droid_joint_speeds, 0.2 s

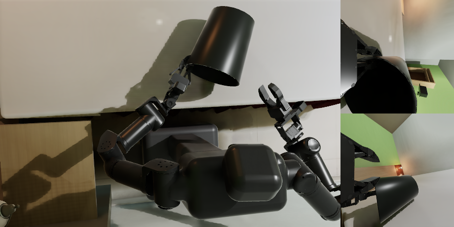R joints 65 -43 -23 -132 -138 21 23, 305 -251 882, 86 50 3, -11 25 -96, 51. L joints -13 42 -62 -100 32 -13 24, 447 35 725, 85 -51 -16, -51 -86 0, 8. Camera 314 363 2147, -7 -16 -99, -5 -99 16

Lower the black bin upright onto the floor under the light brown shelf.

[0.00, 0.00, 0.00, 0.00, 0.00, 0.00, 0.00, 0.45, -0.04, 0.21, 0.03, -0.20, 0.18, 0.13, -0.11, 1.00]
